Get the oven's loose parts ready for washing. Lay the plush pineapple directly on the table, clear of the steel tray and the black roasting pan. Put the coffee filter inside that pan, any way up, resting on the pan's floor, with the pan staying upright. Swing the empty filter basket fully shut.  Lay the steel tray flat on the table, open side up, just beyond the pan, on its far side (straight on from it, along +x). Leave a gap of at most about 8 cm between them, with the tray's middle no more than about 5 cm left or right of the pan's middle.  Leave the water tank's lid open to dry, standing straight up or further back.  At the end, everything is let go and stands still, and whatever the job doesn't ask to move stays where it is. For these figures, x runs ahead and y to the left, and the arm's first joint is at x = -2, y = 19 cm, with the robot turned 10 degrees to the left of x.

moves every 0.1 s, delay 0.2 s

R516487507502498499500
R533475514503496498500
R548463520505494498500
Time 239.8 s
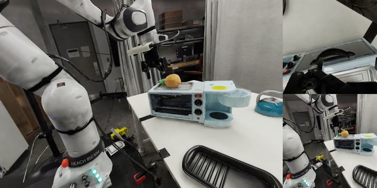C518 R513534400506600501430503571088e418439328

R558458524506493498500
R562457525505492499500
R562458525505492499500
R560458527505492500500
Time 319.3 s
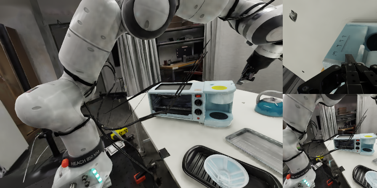C518 R616553391494583555442542430000e503475337

R510503492503486496500
R510503490502489497500e516529489
R510504487502492498500e513525489
R508504484502495499500
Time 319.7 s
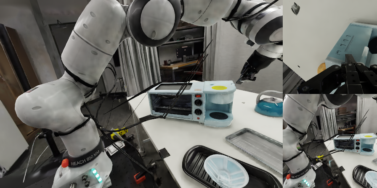C518 R617552393491583556452545425000e506479337

R508503480502497500500
R506503479
R505502479
R506501483
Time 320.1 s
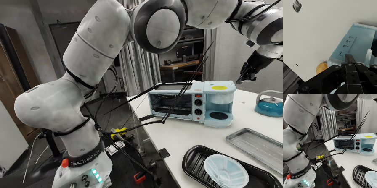C518 R618553393490583556454546424000e507482336

R505500489
R504499496
R501499501
R500499503
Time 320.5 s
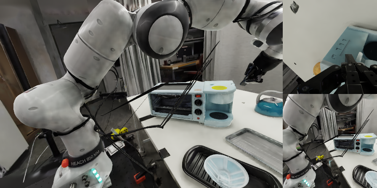C518 R619554388489582557455547424000e508484334

R499499503
hold
hold
hold
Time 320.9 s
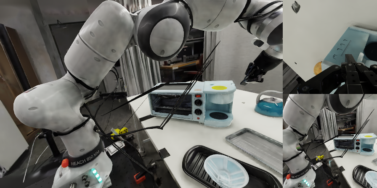C518 R619553389489581557456548424000e509485334

hold
R499501498
R499501498
R499501498
R496506501
R492512505
R489514508
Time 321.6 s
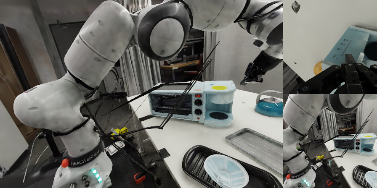C518 R619554389489582557456547424000e509485335

R486513510
R485506509
R485498507e489479490
R487490505e489480488
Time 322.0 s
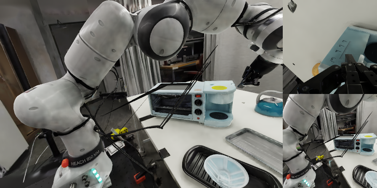C518 R617559392488582556455546423000e508484335

R488486503
R490485502
R490486504
R491487507
